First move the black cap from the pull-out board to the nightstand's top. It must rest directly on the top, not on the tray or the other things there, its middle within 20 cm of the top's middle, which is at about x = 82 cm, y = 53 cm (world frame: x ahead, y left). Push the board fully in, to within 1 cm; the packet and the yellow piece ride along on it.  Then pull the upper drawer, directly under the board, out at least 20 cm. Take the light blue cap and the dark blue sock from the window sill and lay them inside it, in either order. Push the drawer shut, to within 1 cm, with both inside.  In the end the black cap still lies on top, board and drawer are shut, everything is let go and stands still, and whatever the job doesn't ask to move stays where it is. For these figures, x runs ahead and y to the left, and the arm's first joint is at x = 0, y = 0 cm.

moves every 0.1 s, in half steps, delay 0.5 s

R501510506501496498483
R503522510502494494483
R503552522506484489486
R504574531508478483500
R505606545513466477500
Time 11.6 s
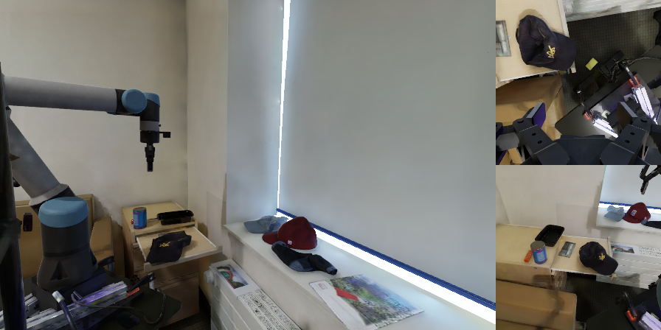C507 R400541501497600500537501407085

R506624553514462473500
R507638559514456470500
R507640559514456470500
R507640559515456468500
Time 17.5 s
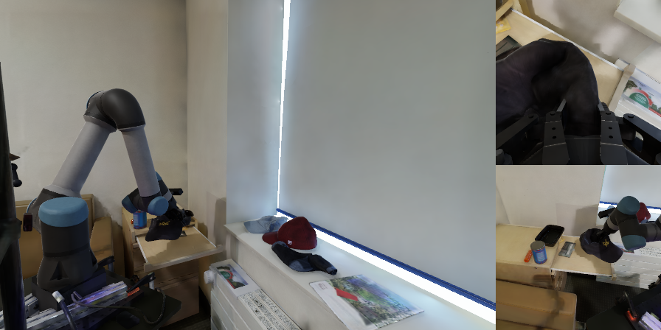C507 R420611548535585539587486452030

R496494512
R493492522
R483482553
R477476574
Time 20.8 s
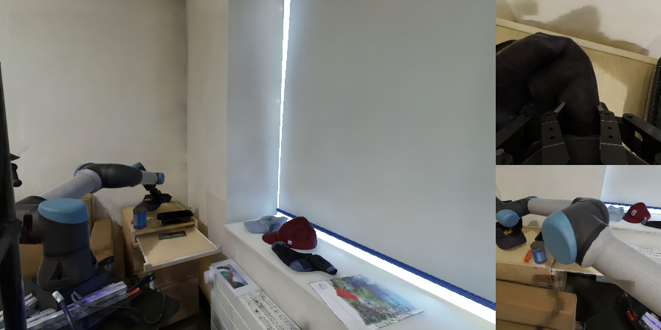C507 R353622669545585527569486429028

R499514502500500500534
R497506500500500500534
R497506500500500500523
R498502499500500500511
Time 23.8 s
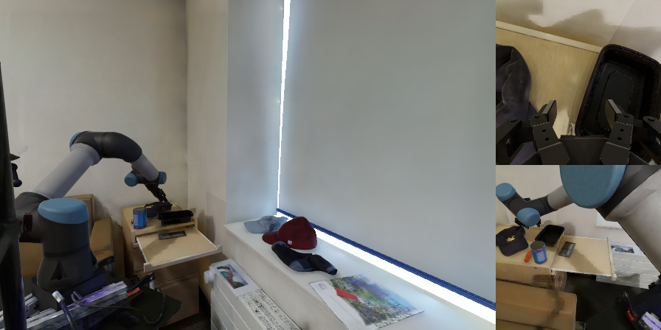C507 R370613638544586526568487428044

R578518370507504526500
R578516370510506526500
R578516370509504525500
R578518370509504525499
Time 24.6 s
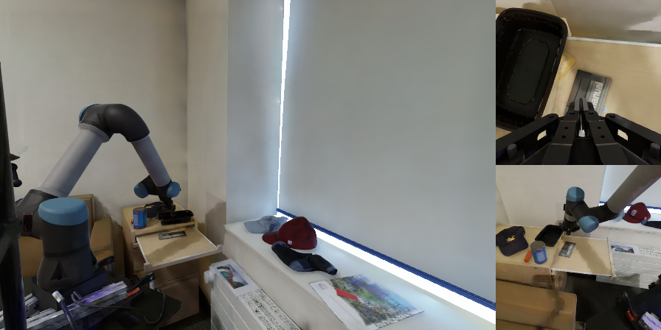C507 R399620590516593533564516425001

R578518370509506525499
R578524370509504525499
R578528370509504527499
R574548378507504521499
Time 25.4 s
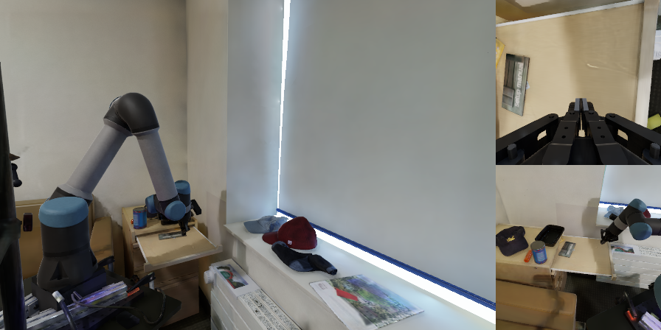C507 R426629542487590542551542425001

R516544474
R509518489
R507508495
R506500499
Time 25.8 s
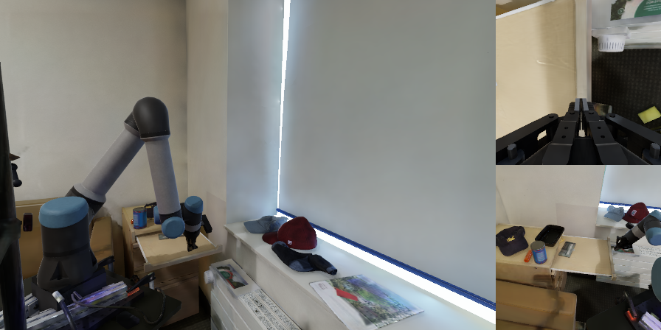C507 R436642525483588544547547425001

R506500499
hold
hold
hold
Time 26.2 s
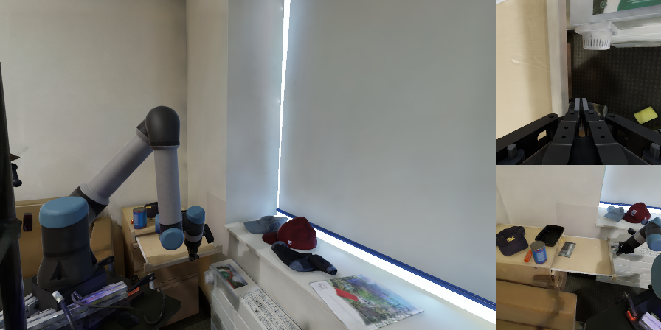C507 R438647522482588544547547425001

hold
R496510505
R493520509
R485530522
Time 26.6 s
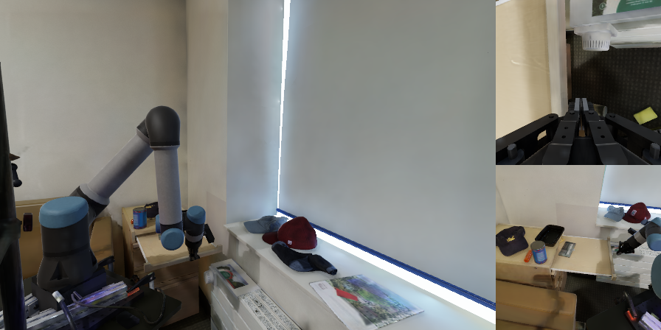C507 R438647522483588544547547425001

R481534531
R475524539
R473510540
R471500543
R470500548
R458502566
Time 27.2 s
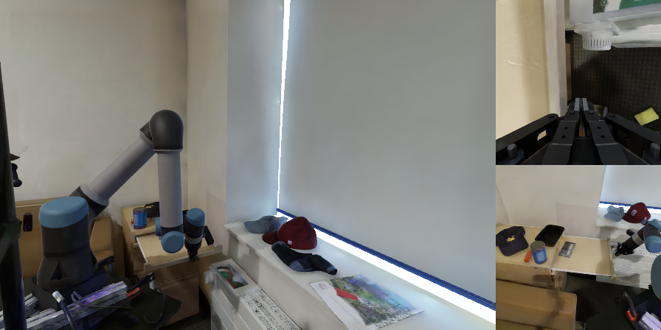C507 R436652525483588544547547425001

R448502581
R440504595
R436504597
R435504601513504500499
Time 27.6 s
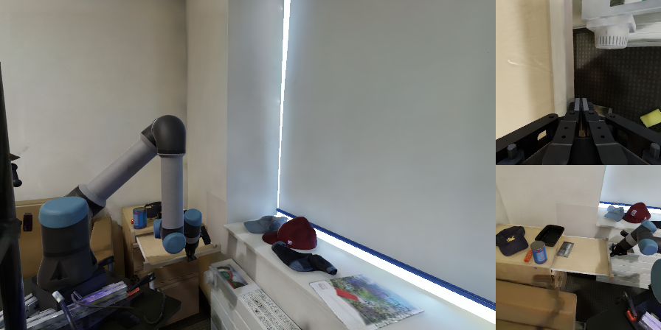C507 R432653533483588544546547425001

R435502601526510500499
R435502601536516500499
R435500601536518500499
R435500601536516500499
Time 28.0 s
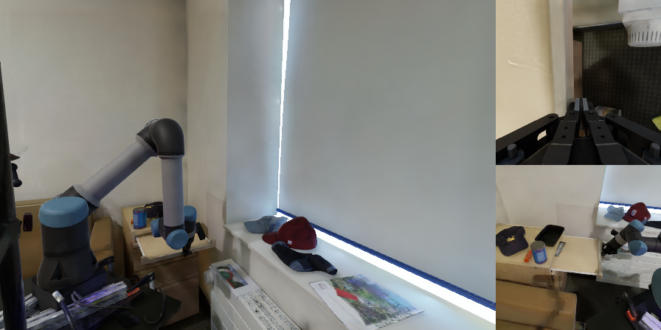C507 R422654548483588544546546425001

R436500603536516500499
R435500601536516500499
R435500601536516500499
R439500592531514499499
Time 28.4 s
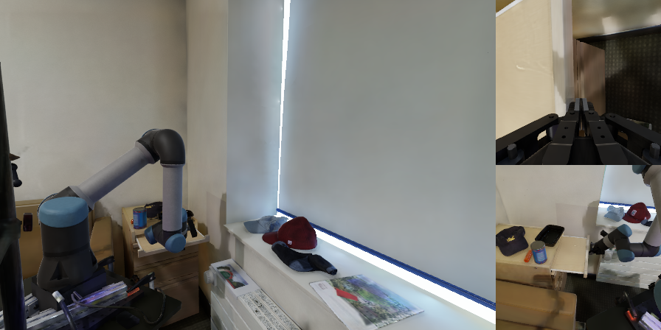C507 R411654566488579560540559431001

R443500585528512500499
R457500563520510501499
R468500544514506501499
R479500529506502499499
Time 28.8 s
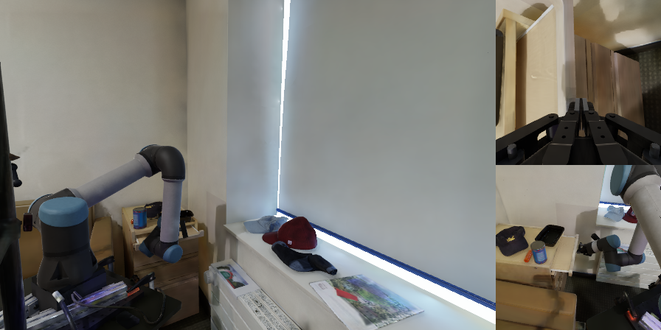C507 R400654585496563577534574442001

R480500525
R483502522
R485500519
R488500511
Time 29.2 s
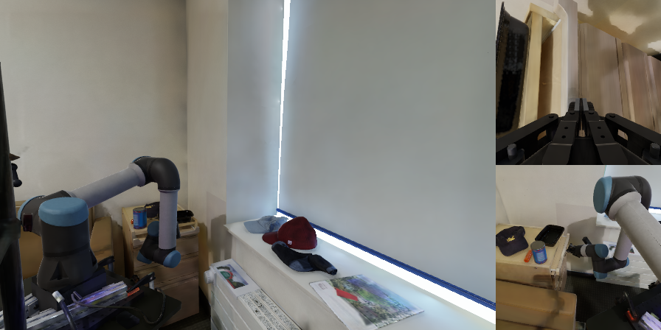C507 R392655597501552586530581450001

R492500504
R494500501
R494500501
R494500501
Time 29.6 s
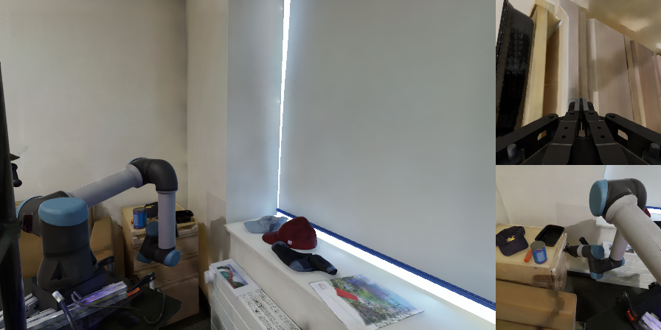C507 R390655601502551586531582451001

R494500501
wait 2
R501500498505500504499
R504500495509502505499
R509498489521504512499
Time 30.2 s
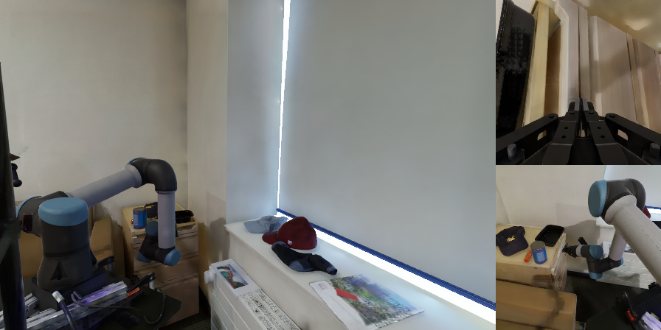C507 R389655602502551586531582451001

R511498483530506516499
R516500482544510525540
R518500484552512528540
R516502492558512533540
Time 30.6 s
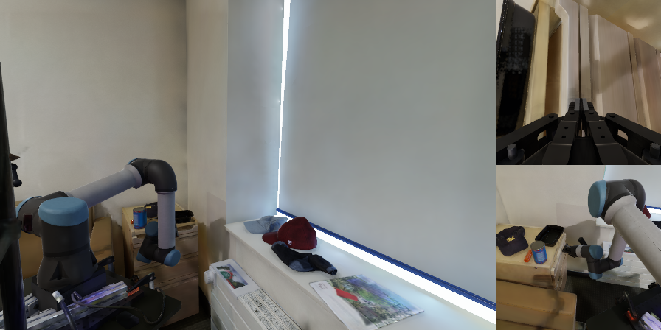C507 R389655602501549587529583453001

R511502499557508535540
R508504509555508536540
R510504510555508536540
R508504512549506531531
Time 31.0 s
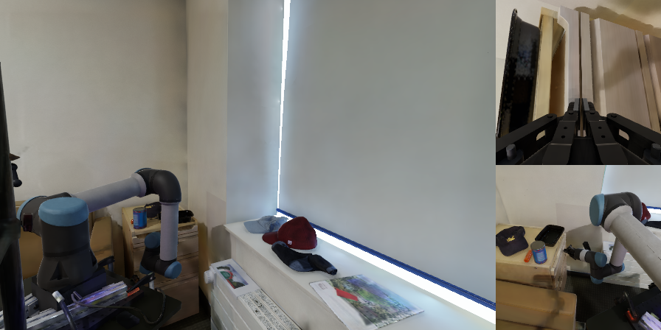C507 R391654599501525597515596475017

R507502508540506527518
R505502507526504518506
R503502502517504511500
R503500502508500503500
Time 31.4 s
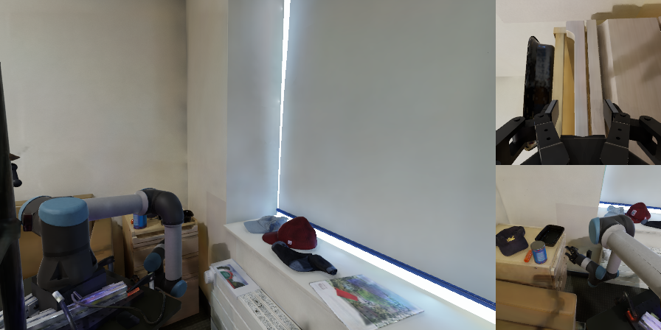C507 R392655600504490599493599510067

hold
hold
hold
hold
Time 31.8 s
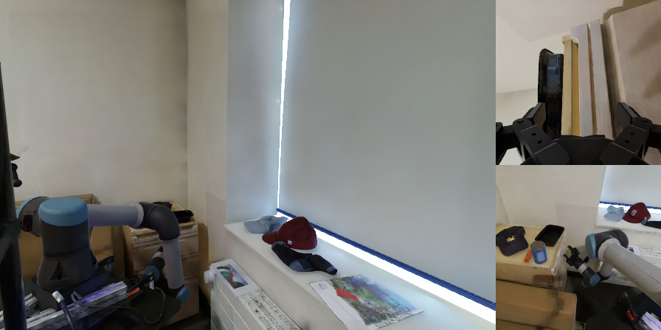C507 R393655601509471595480593530085

R499498504
R498496509
R494494513
R493492515
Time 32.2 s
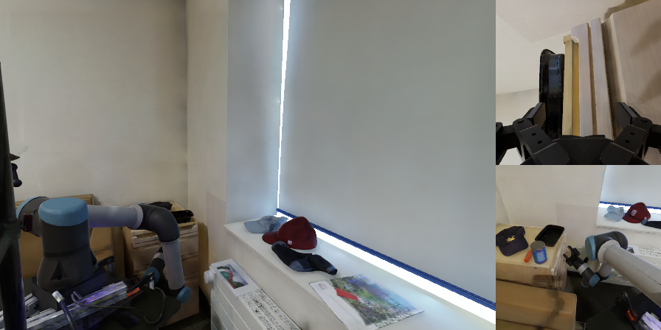C507 R393655602509470595480593531085

R492492514
R496492512
R498492509
R501494506
R500494503
R500494503
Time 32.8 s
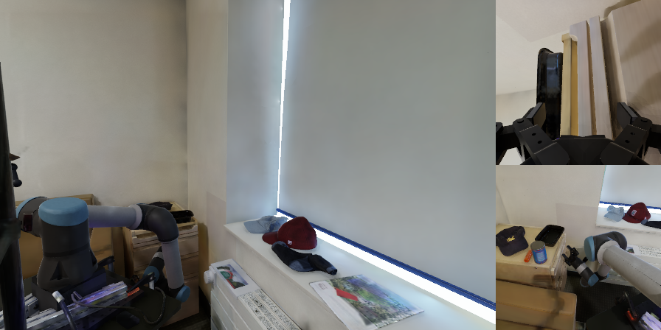C507 R392655604509470595480593531085

R500496503
hold
hold
R498496503
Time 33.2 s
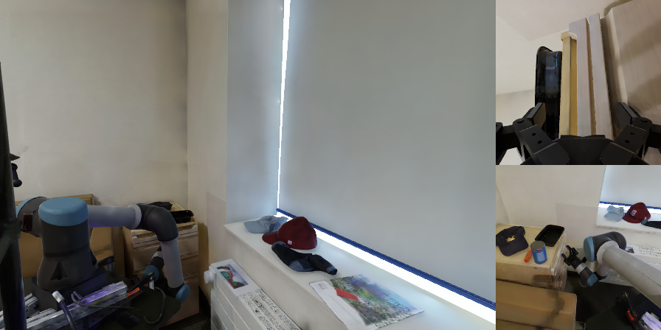C507 R391654604509470595480593531085

R495492506
R495492506
R498494503
R499496502
R500496500
R500496500
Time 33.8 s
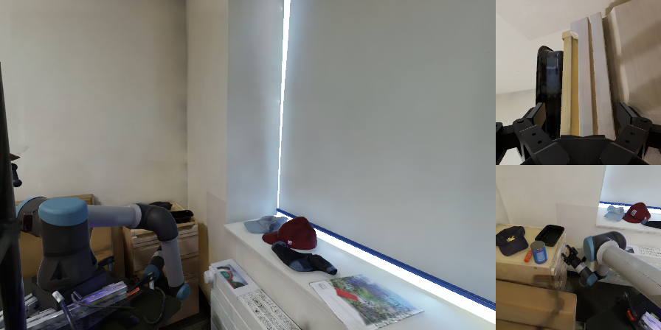C507 R391653605509470595480593532085

R501496498
R502496494
R506494489
R511494483
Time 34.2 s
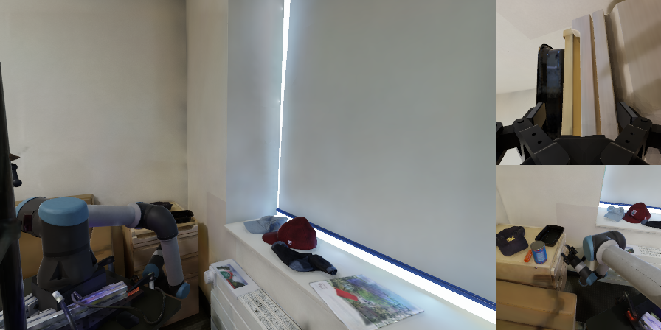C507 R391653605509470595480593531085

R513496480
R519496469
R524494463
R532494454
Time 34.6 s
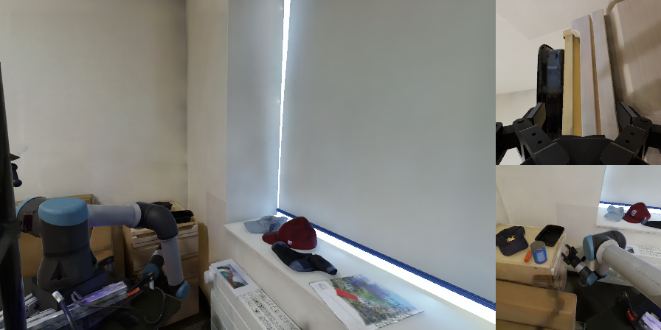C507 R391653605509470595480593531085

R531496451
R531496451
R529494457
R523494467
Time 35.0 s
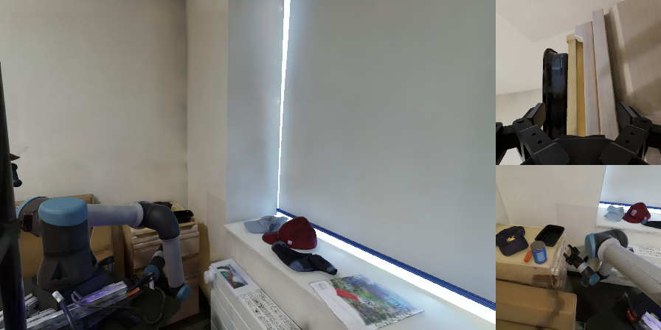C507 R394653600509470595480593531085

R517496478
R509496489
R507496495
R504496498
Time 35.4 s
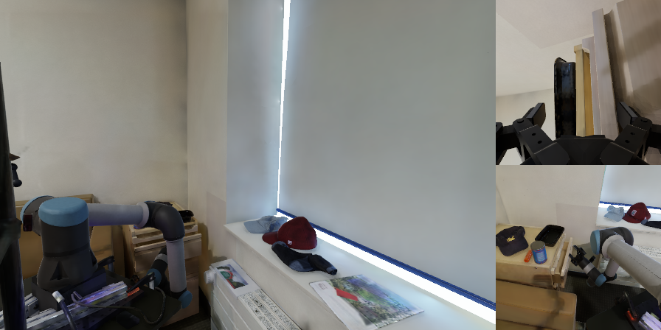C507 R399653591509470595480593531085

R504496498
R504496498
R504496498
R504496498
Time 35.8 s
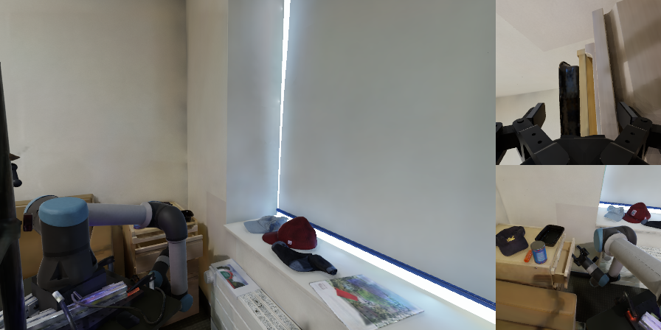C507 R401653589509470595480593531085

R503496500
R503496500
R503496500
R503496500
R503496500
R503496500
R504500498
R505504497
R507510495
R505514494
R510514485
R512512479
R514510470491500498500
R512510469482498494500
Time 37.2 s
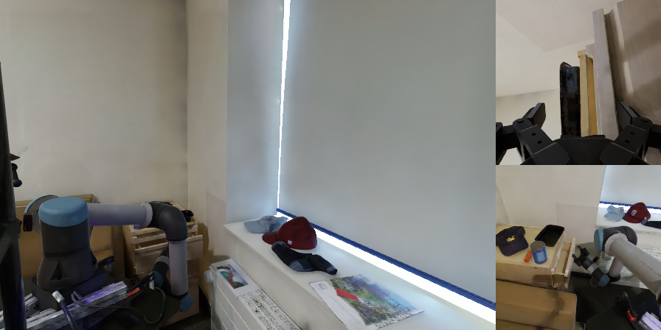C507 R402653588509470595480593532085

R505506478465496483500
R500502490454494474500
R492498497444492468500
R492496497442492467500
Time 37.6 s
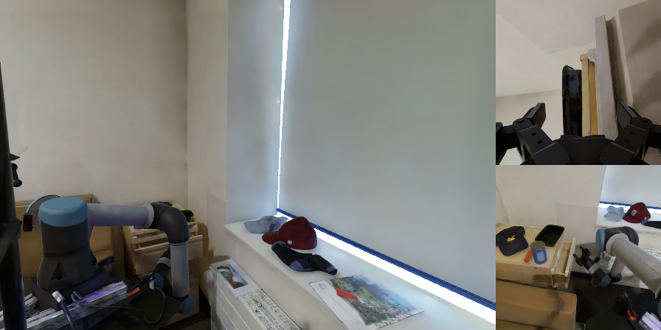C507 R404653585509469595481593532085

R492494497442492467500
R492496497443492465500
R491498498442492467500
R488498498442492467500
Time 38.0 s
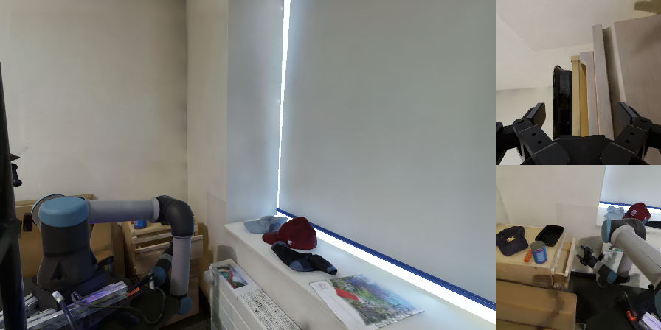C507 R405653583504493600495600507085

R486500502442492470500
R483500502441490471500
R481502505440490473500
R479504507437492473500
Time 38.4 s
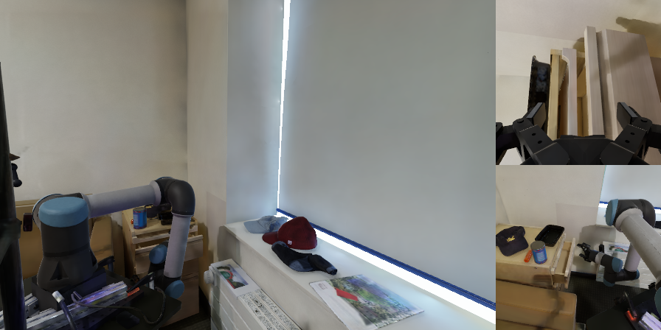C507 R405651582503529596517594471085

R478506511439492474500
R476508511437492476500
R480510509442492477500
R481512508445492479500
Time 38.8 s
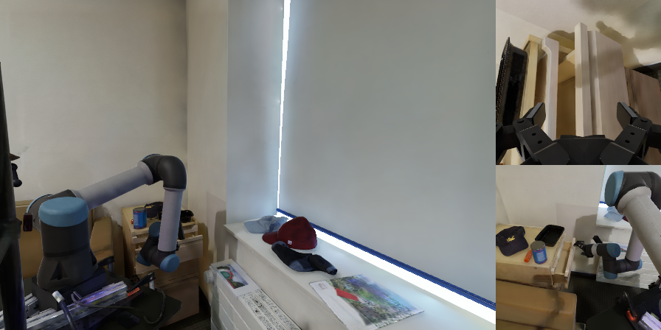C507 R404650583507561579536572441085

R485532506463494486500
R485550506478496493500
R489572504493498499500
R489580501
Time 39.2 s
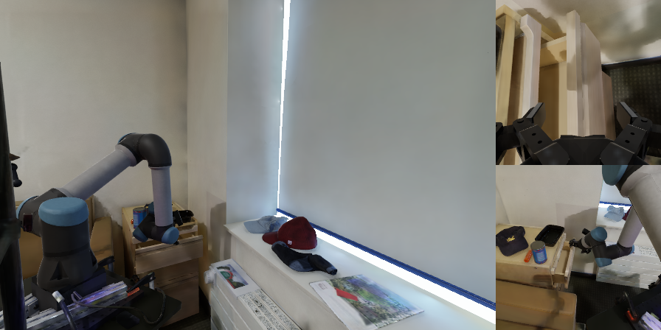C507 R401651585517584551548538421085

R497564488
R503544477
R510522467
R510518465
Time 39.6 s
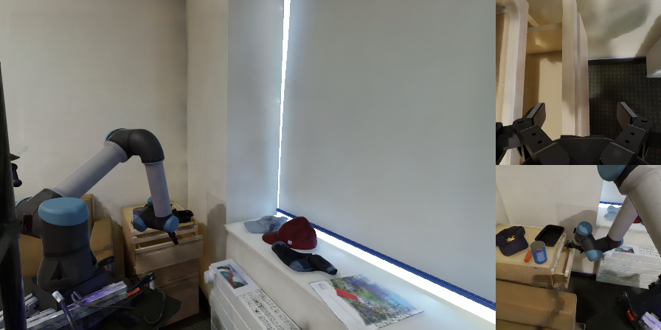C507 R400657587522590537552521417085

R512514459
R514512460494500501500
R524510445490500503500
R532508431486498502500
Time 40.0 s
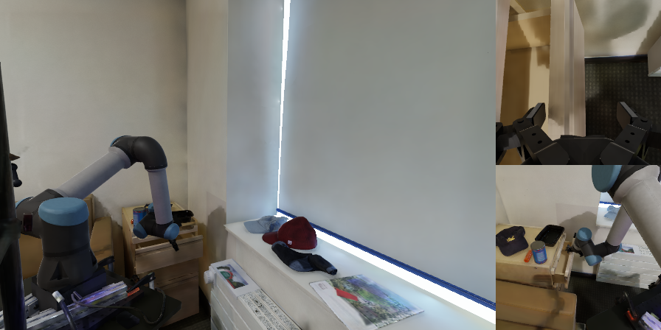C507 R401664585522590537552522417085

R546508409483498505500
R551508400482498504500
R557506392483498505500
R556504391485498503500
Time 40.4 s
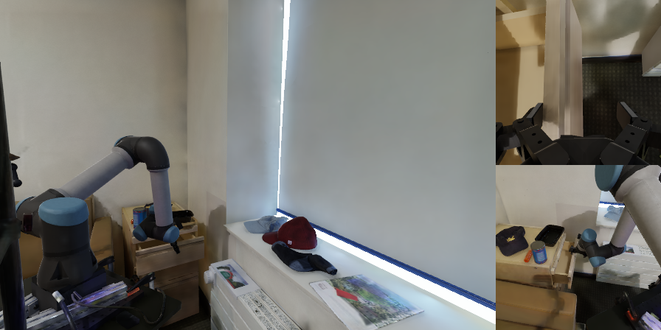C507 R405664579522591536552520417085

R551506400486498504500
R545506411486500504500
R531506435489500504500
R519504454492500504500
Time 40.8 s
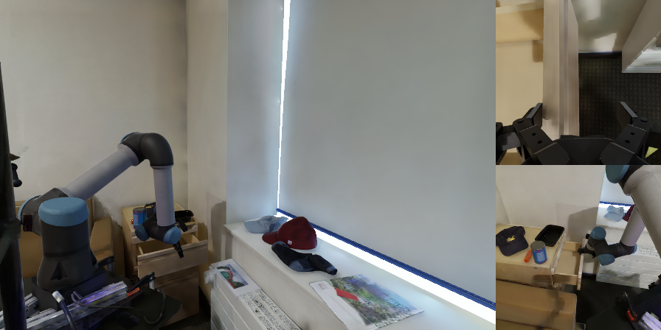C507 R415664563521594528553513416085

R503506477
R497506488
R494506495
R494506495
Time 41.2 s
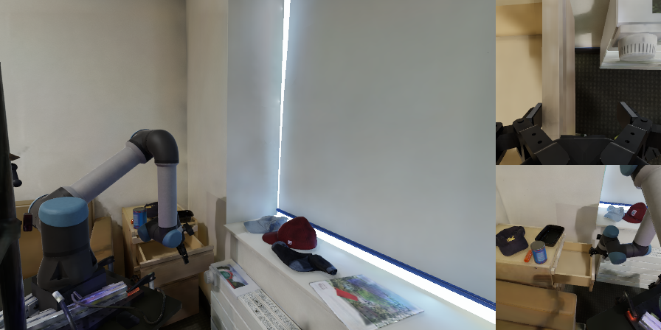C507 R424664547519596521553508415085

R494506495
R494506495
R494506495
R495506496
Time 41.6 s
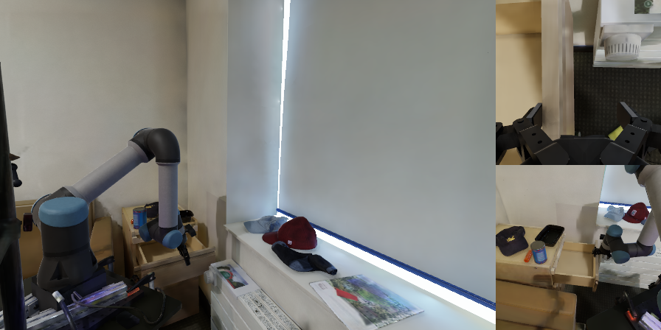C507 R425663545519596520553507415085

R497504498
R498504499
hold
hold
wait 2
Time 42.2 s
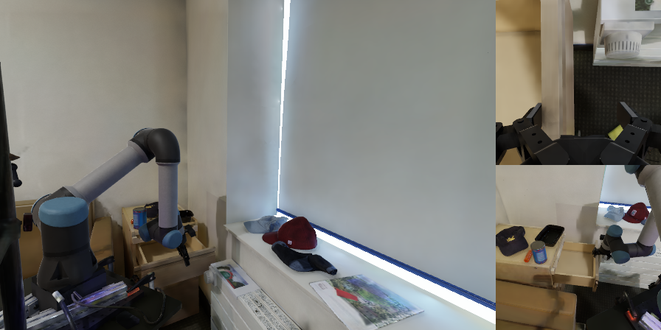C507 R425664545518596519553507415085

R498490503
R495478506
R496444512
R499420514
R512382514
R523366510
R537352509
